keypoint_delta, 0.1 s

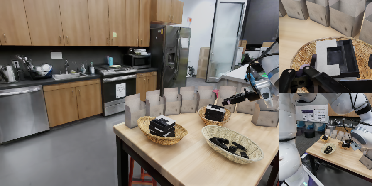R 460 303 782, -74 52 41, 55 14 82, 88. Camera 423, 0 31 95, 100 -1 0

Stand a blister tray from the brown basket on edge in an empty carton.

R500505500500501499500500499
